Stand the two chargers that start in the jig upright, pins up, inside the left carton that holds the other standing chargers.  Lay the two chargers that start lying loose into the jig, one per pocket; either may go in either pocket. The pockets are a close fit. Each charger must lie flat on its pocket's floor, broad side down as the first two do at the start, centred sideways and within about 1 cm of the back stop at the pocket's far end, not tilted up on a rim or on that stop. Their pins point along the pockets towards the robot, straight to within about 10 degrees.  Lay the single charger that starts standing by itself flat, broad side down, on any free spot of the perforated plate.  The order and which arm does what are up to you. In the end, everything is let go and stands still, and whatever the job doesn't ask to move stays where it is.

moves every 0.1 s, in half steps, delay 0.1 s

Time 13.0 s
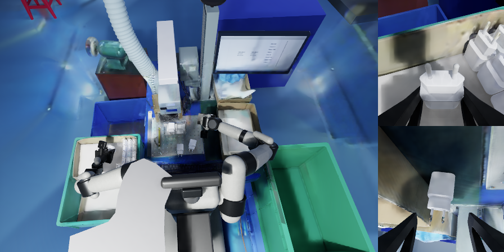C560 R534790431527578556404514526056e587719348 L379818391521558579596501474040e403722309

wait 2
R504506504 L500508502
R505512508 L500518502
R511524515 L500528504
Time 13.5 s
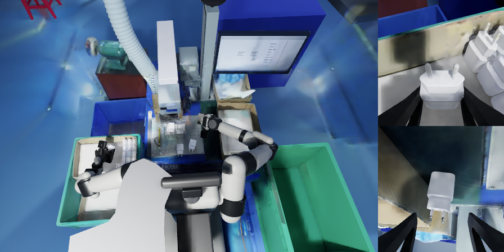C560 R534790432527578556404514526056e586719348 L379818392521557579596500474040e403723310

R510532521 L504538498
R512538525 L506532496
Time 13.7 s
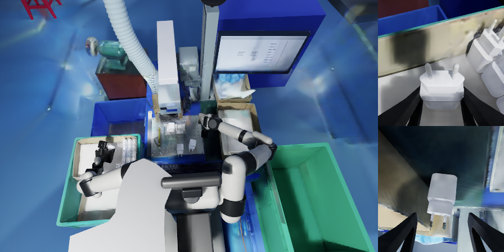C560 R536793433527578557404514526056e585720348 L379820393521557579596501474040e404726310

R510540525 L506522496
R508538525 L500510498498500500518
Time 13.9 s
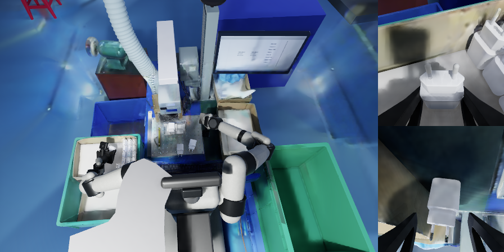C560 R537797436527578557405514526056e584722349 L380823392522557579596500474040e405729311

R506536523 L498504500500500500518
R503526516500498500495 L498490496500500500512
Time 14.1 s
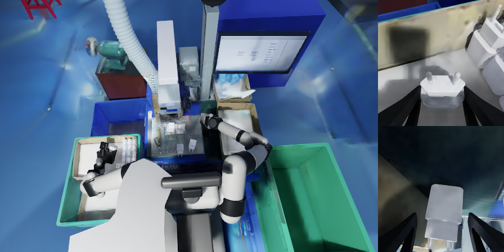C560 R538801439527578556405514526056e582724350 L380824393522557579596500474050e405729311

R501518512500498500495 L497480490
R500508506500500502490 L493450481
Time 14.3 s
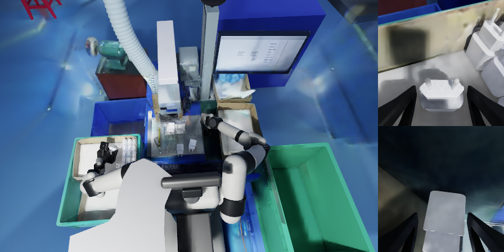C560 R539803440527578557404515525053e580726351 L381823393523557579596499472056e405728311

R500500504500500502490 L482424479500500504500
R498498500500500500490 L483392485501508514500
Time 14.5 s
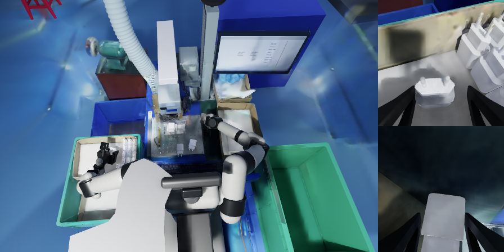C560 R539804441527578557404514525046e580726351 L382819390525557578596498471056e403723309

R500498500500500500490 L487380489502514522500
R498486498500500500495 L502370494506526531500
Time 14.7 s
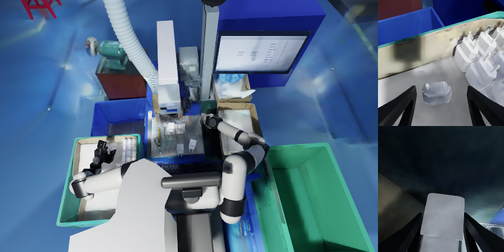C560 R539804441526578557404514525044e580726351 L382809389525558577595502467056e400713306

R498474496500500500495 L510370497505532536500
R495452492496504504495 L534396503505538540500
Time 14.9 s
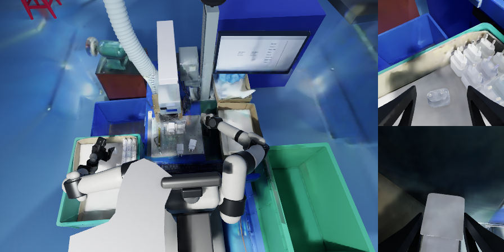C560 R538803440526578557404513525043e580726351 L384797388528559575590512457056e400703303

R495432492496508506505 L549422510505542544500
R483436491487516519500 L573460514505546546500
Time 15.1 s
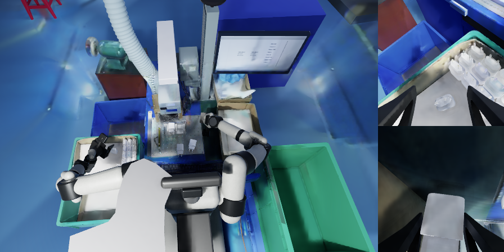C560 R537799439525580554404512526043e582724350 L388786389530562573579526445056e400694300

R475452488476526532500 L589480517504548548500
R469470484467532540500 L593486521506550551500
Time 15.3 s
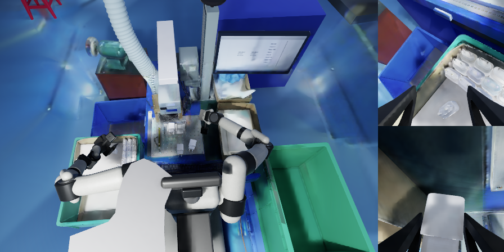C560 R535793438521586547405505532043e583722351 L396783390532566568563539433056e401690299

R463480479465534543500 L596484525506552551500
R459484479462536545500 L598482527506550549500
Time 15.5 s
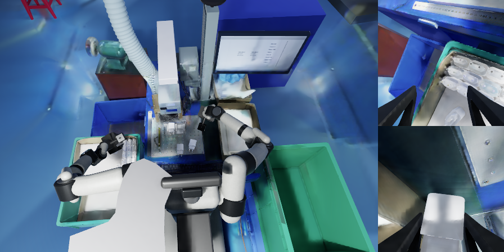C560 R532790436512593534410496543043e582721351 L406783392532571563541549423056e401689299

R460488477460538545500 L598482527508550549500
R460494475460540547500 L594484525507550547500
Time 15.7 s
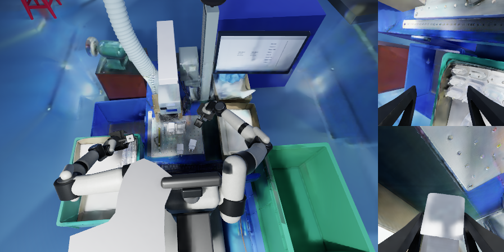C560 R527788434500598521417488555043e582722352 L416781394530575559517556419056e402687300

R456496473458542551500 L591486523505548544500
R456508471458540549500 L592484525507550547500
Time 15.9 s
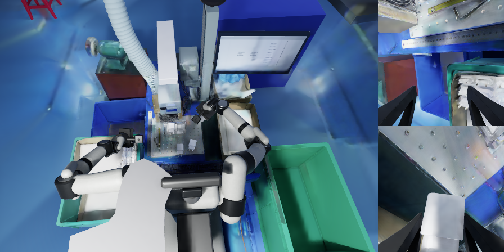C560 R523787432484598508429483568043e581724352 L426780396527579555493558419056e402687302

R458518471458538547500 L598484525507552547500
R456524469458536547500 L602490528507552547500
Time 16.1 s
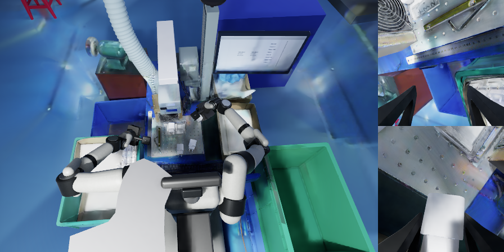C560 R518787429467594498442481579043e580728352 L435779398523583551469556424056e403688304

R456524471458538547500 L596496529506552549500
R456524473460538547500 L592510533506552549500
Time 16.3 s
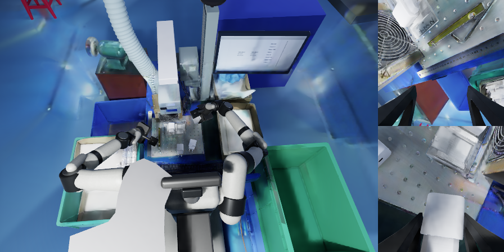C560 R514789426451587490456485588043e580732350 L444778401518585549446550433056e404689309

R456522473460536547500 L589516537507552547500e517540567
R466532477467530536500e491540481 L589520537507552547500e525544572
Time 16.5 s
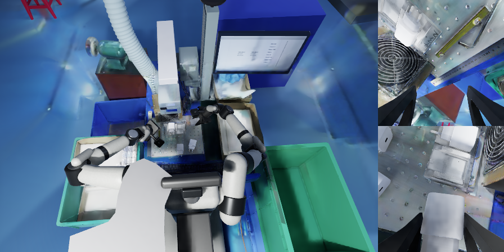C560 R509790424436575487470491595043e579737348 L453780404512587548426540445056e405692315

R473542482476522526500 L586524535505552544500
R485538491487512515500 L584528532505552544500
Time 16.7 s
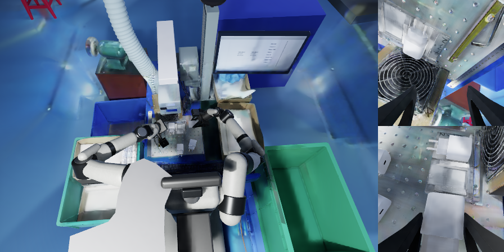C560 R506794422426566486480497598043e578741346 L461782407506588548412527461056e408696322

R490530495493504508500 L582526534505550542500
R496512502 L562530535504534530500
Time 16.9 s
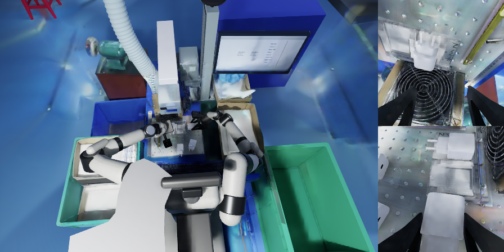C560 R505798421423562486483502599043e577744345 L468785410500588548403512478056e412699329

R498496504 L540536533503522518500
R498494502 L516534521501510508500
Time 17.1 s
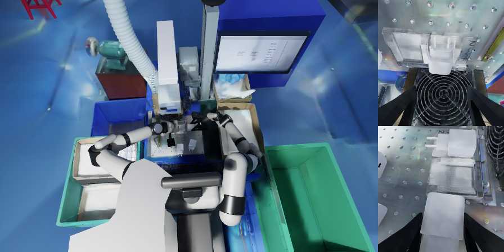C560 R505800421422561486484502599043e576744345 L475787414498587550401504489056e417702335

R498494502 L503530512
R500494502 L502516504
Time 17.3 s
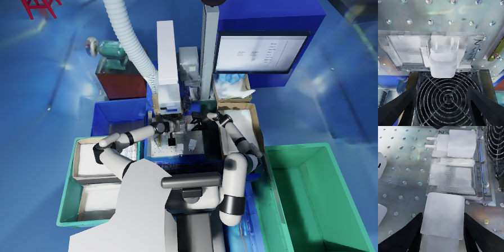C560 R505800421422561486484502599043e576744345 L475790416496587550400500491056e419704338

R498494502 L504508500
R500496502 L506502498
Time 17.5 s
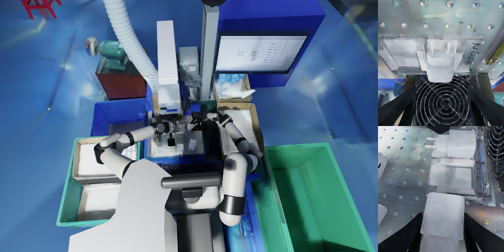C560 R505800421422561486484502599043e576744345 L474792416495587550400500491056e419705338

L506502498
L504502498
L504502500
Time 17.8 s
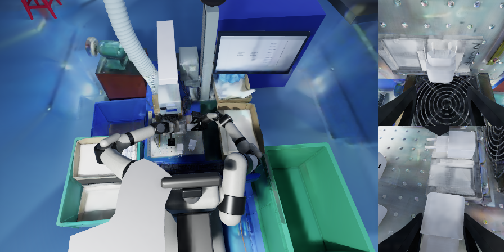C560 R505799421422561486484502599043e576744345 L475792416495587550400500491056e419705338

hold
hold
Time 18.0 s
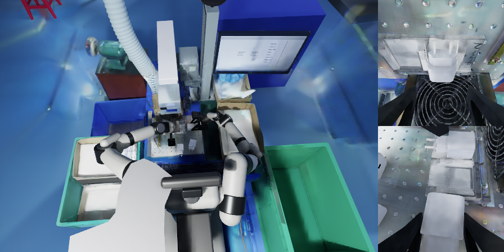C560 R505799421422561486483502599043e576744345 L475792416496587550400501491056e419705338

hold
hold
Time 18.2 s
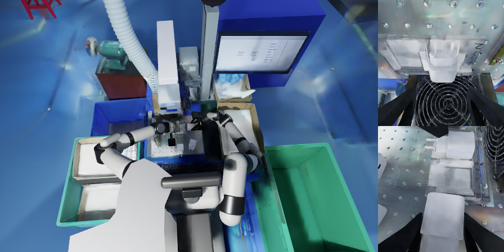C560 R505799421422561486483501599043e576744346 L475792416496587550400501491056e419705338

R500506502 L498508504
R502514504 L497516508
R502522504 L497528512500502500500
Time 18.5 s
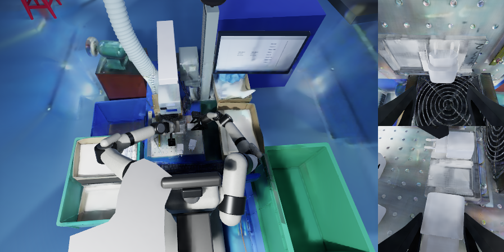C560 R505799421422561486483501599043e576744346 L475793417496587550400501491056e420706338

R502528502500500500500 L501534516
R500522498 L500538520
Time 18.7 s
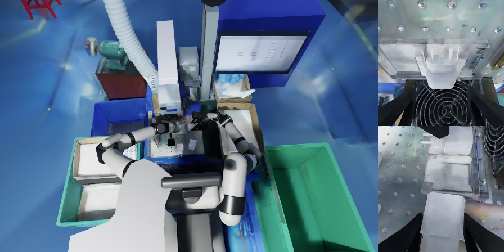C560 R505801422422561487484500599043e575745346 L474796418496587550400501492056e421708339

R498518496 L502536520
R498512496500500500517 L503528514498500500495
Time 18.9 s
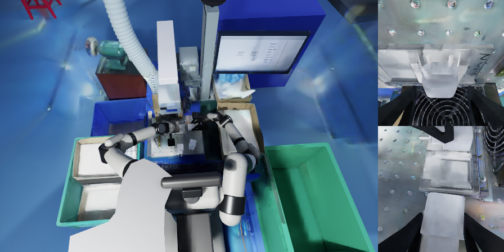C560 R506803423422561487484500599043e574745346 L474800420496586550400500492056e422710340

R498510494498500500517 L503518510500500500495
R502494494498500500512 L504506506500502500490
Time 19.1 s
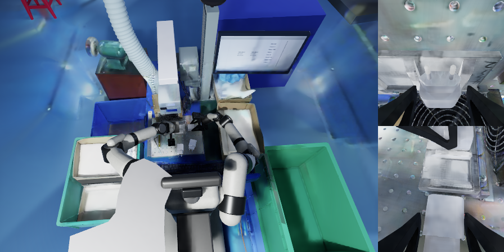C560 R506803423422561487483500599053e574745346 L474803421496587550400500492053e423712341

R506482496 L502500504500500500490
R514460495 L502498504500500500490
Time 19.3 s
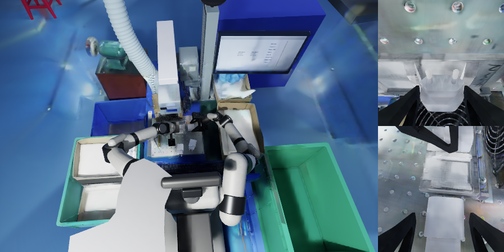C560 R505802423422561487483499599059e574745346 L474803422497587550400500493045e424713342

R522444496498500496500 L500498504500500500490
R519448483511488485500 L500486498500500500490
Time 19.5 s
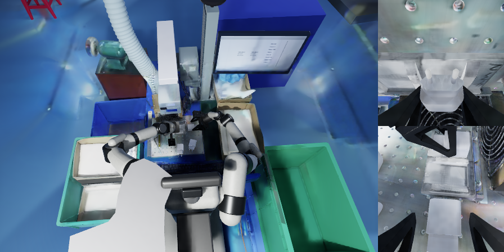C560 R507797423422561488484499599059e577743346 L474803422497587550400500493040e424713342

R512464469520480473500 L500476494500500500495
R504488452529472462500 L497456486500496496495
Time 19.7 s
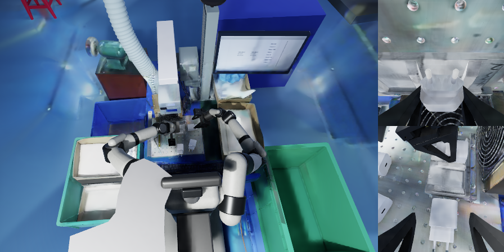C560 R508790421426566488478494597059e581740345 L475803422498587550400501494040e424712342

R504502448535466457500 L485442483500492496495
R504504448540464455500 L460442473501476484505
